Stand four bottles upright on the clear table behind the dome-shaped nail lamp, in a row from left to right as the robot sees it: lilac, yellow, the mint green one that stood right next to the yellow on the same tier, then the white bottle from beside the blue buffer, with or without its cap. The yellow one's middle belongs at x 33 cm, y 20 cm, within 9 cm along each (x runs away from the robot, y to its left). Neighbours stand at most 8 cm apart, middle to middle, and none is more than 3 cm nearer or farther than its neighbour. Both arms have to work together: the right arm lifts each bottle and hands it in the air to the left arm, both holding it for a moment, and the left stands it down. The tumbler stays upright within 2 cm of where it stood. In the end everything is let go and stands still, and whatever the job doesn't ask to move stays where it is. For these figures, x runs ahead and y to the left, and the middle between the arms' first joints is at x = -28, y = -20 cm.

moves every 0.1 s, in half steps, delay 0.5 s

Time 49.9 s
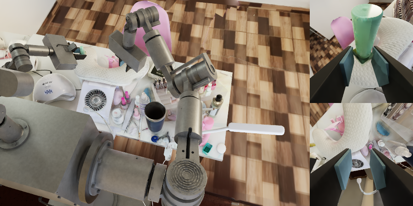C560 R472705410482597514583522448028e523656354 L415714442557564552552521417029e337709375

R518516481498440487500 L403514591492472490490e487482516
R518524483496442487500 L415522581494476491490
R517532485496446487500 L423536571493478493490
R510558490498464491500 L443564550495484495490
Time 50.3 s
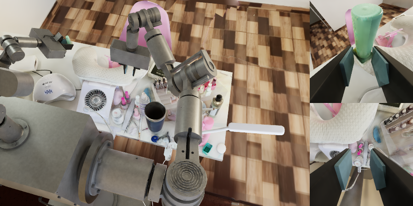C560 R476709406488599506598513485028e523654355 L397718459551564557567512427029e329708376

R507582493499482496500 L462582535496490497490
R503586494498492498500 L481608515496494499490
R501578496 L493618503
R503554496 L499608496
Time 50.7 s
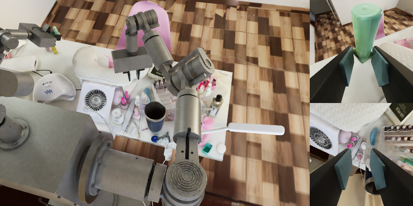C560 R481714402498600500594502535028e522655354 L377725479543564563582502442029e326705378

R501534496 L500586498
R500516500 L500558498
R500504500 L500538498
L500524500
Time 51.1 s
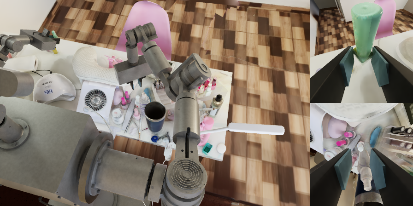C560 R482730401500600500591500542028e522661353 L371745484541564565584500446029e326706377

L500518500
L500508500
hold
hold
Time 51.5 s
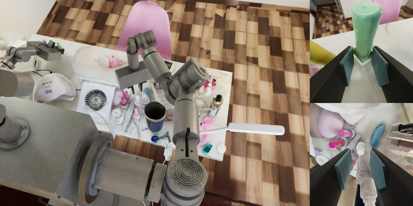C560 R482735401500600499591500542028e521665353 L371758484541564565585500447029e327708375

hold
R500514500 L502500500500500500514
R498528498 L500500500500500500512
R499544496 L500500498500500500506
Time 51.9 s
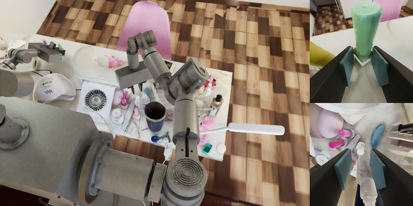C560 R482735401500600499591500542028e521665353 L371760484541564565585500447029e328708375

R498554498502500500500
R498552498 L494490489
R500548498 L486478479
R500538498 L474466464
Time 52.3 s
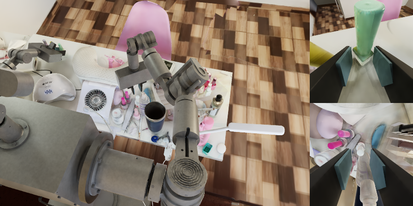C560 R482737401500600500591500542028e521666352 L371760484541564565585500447041e328708375

R500526498 L468456453
R500512498500500500482 L475466462
R500504498500500500482 L484480477
R500500500500500500491 L492492488
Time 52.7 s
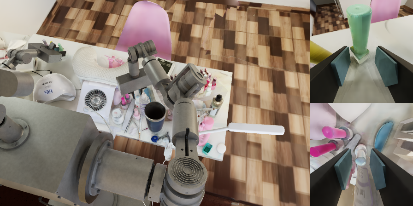C560 R482748401500600501591500542028e520671351 L370758481541565564584500446041e326709372

R500500500500500500492 L496498497
R498500500500500500492
hold
hold
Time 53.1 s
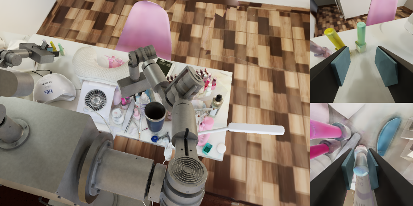C560 R482751401500600501591500542019e519673350 L366751474541565564584500446041e321712367

hold
R500486502 L503486496
R500470502 L503472494
R497436506498502500490 L506440491
R497408507 L509412487
R498386512 L520400480502504500500
R496374511 L528398473504506501500
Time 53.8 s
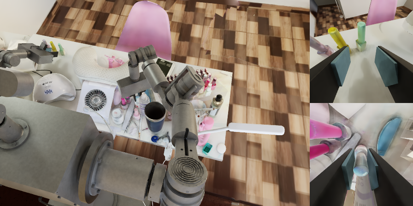C560 R482751400500600500591500542019e519671351 L365749473541565564584500446041e320713366

R491390515504514503490 L548416463506510503500
R487410514506526503490 L566436452507516505500
R479440514507540507490 L585456439507522507504
R472462517508554510490 L597468431506524509500
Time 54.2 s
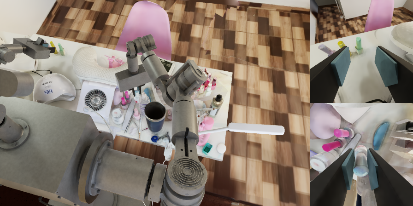C560 R481734401501600499591500542019e519664353 L367734469541565563584500445041e320712368

R471476515506560509490 L602472428508526510500
R471478515508560512490 L601472430509526508500
R471478515508560512490 L601472430509526508500
R471480515506562511490 L602472428508528510500
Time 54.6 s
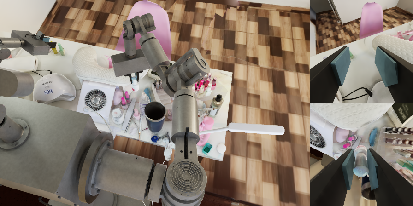C560 R478714404498600502597502523019e519654355 L380720460545564562577506437042e323711370

R469482514505562515490 L600472428508528510506
R469486514505560517490 L599470430509526508506e572492506
R471488515502560519490 L601472430507526507505e574488506
R471490515502560519490 L604472429507526507500
